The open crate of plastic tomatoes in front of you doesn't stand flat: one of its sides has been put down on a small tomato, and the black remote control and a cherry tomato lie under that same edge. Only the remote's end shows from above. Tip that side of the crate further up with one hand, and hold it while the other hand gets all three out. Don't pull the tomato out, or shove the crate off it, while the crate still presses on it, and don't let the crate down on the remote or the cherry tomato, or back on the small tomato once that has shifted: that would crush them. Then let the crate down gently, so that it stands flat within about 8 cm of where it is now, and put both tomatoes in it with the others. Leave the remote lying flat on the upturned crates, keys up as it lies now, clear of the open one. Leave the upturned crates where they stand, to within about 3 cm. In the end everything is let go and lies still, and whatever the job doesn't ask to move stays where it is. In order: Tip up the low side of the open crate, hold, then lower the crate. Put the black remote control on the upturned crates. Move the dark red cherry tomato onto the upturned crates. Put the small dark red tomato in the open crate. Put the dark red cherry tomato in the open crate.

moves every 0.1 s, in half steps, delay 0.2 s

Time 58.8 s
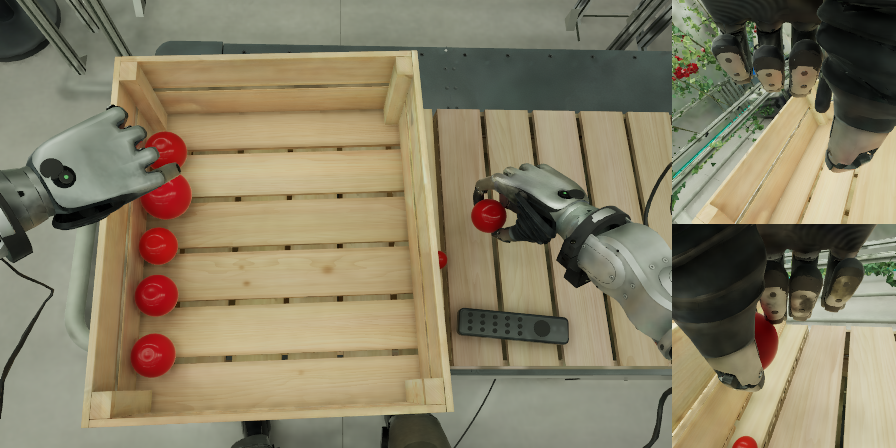C573 R550645298475596490534499406033e579592238 L457617297499597524584487553041e423593235

hold
hold
R492468499501498496500
R482434497501496494500
R452432495501494494500
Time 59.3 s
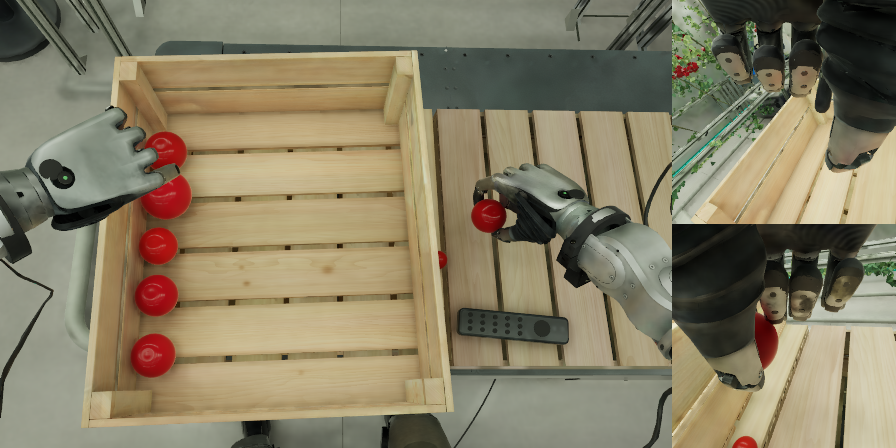C573 R551644298476596490534498406033e579591238 L457618297500597524584487553041e423593235

R428452493499492496500
R416466493499492496500
R446480496
R446492494499498496500
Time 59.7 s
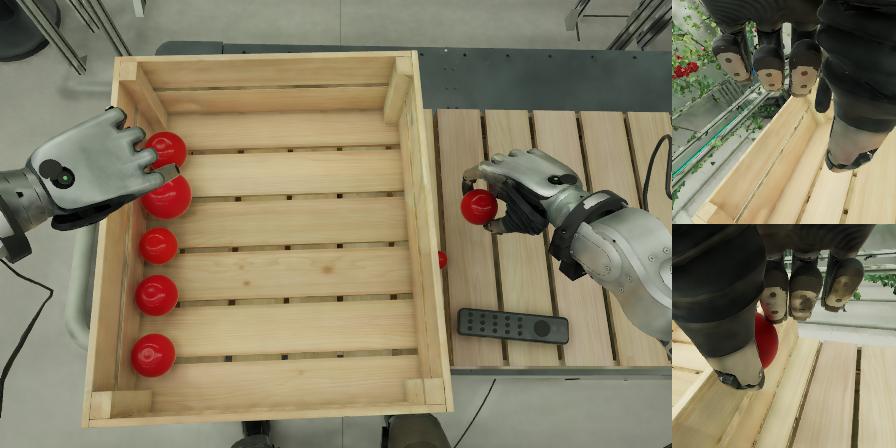C573 R543634297481597489538497407033e578585238 L457618297500597524584487553041e423593235

R434500492499498496500
R418500491501496494500
R447506492501498492500
R448506494502498490500
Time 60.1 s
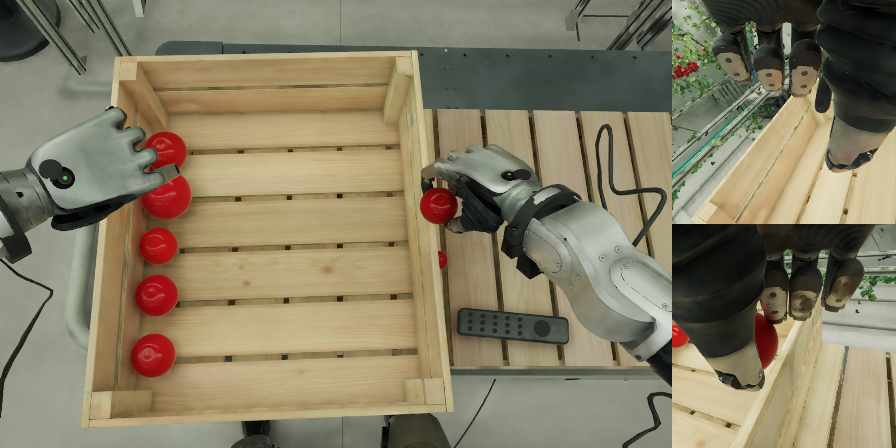C573 R531632296481597488540496408033e577587242 L457618297500597524584487553041e423594235

R438504492500496490500
R418502491501494492500
R450504494501498492500
R452516495501498492500
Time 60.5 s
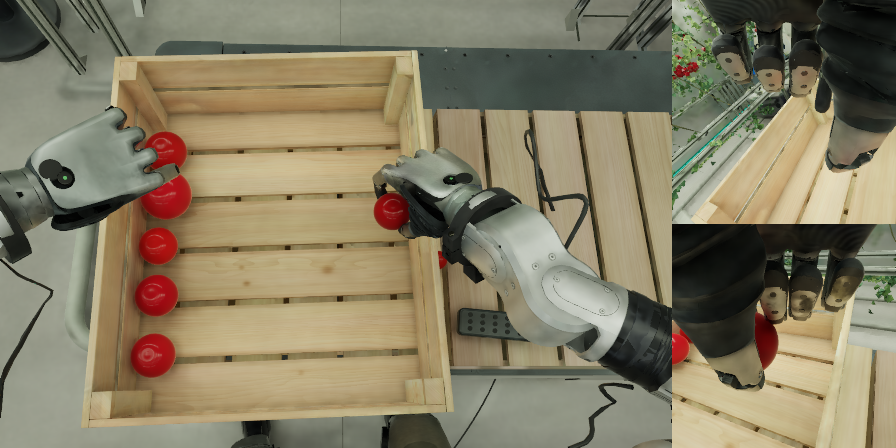C573 R519632295485598487543494410033e573593250 L457618297500597524584487553041e423594235

R442522495502496490500
R422526492504492490500
R454520499504498490500
R465536501503498492500
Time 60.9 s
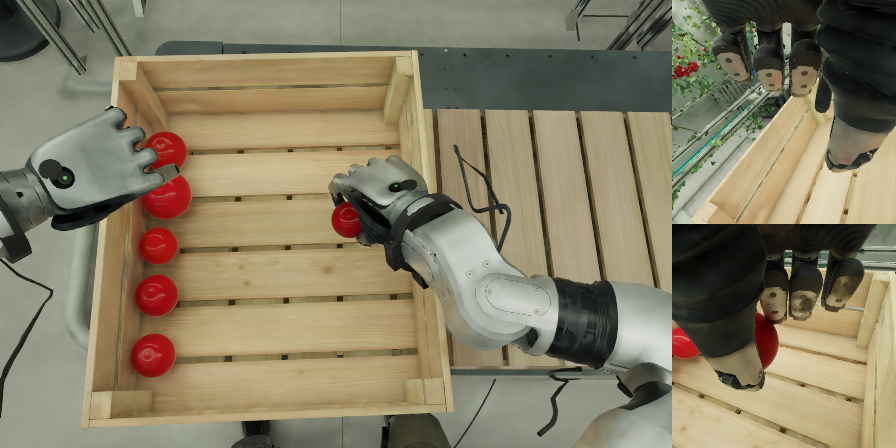C573 R508635293489598485545492411033e565597258 L457618297500597524584487553041e423594235

R464550500503498492500
R450560498505492493500
R465540503507494493500
R473544506507494495500
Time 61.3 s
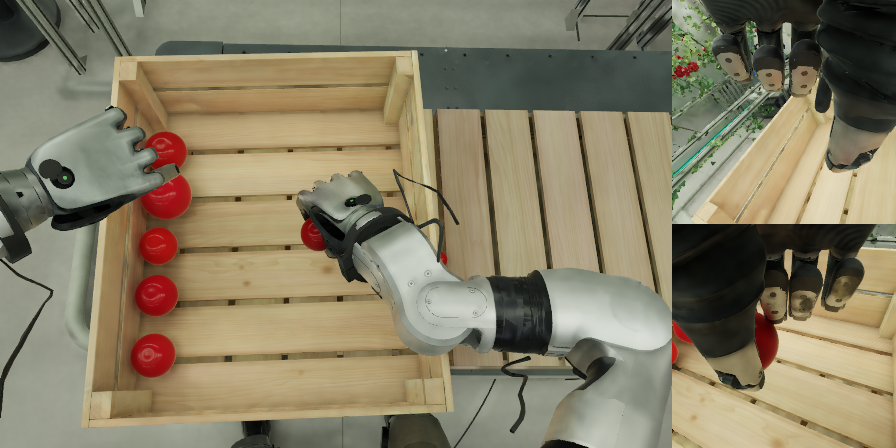C573 R500643291493598483546488412033e557602263 L457618297500597524584487553041e423594235

R471554506507494495500
R464568500507492495500
R476550500507494495500
R483546503507496497500
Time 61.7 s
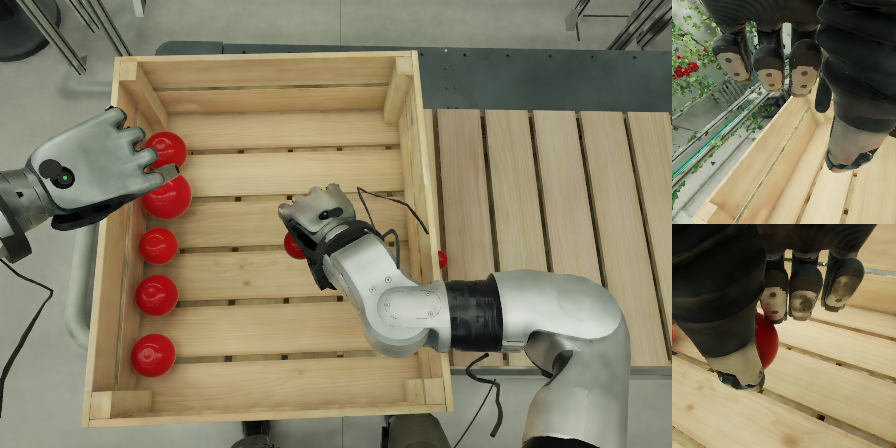C573 R495653291497599483547487413033e551608264 L457618297500597524584487553041e423594235

R483546503506494499500
R480548501504494499500
R484532501504494499500
R484526500506494499500
